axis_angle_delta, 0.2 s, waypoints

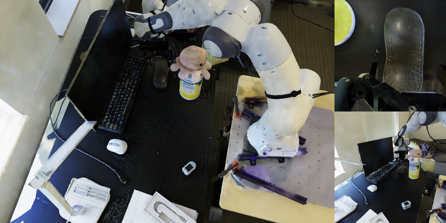R 542 -259 73, -17 33 -93, 98 10 -14, 88. Camera 304 495 1161, 12 -42 -90, -97 -24 -1

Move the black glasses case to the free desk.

position: -0.7 1.6 -4.6; rotation: -0.87 -0.24 -0.44 0.4
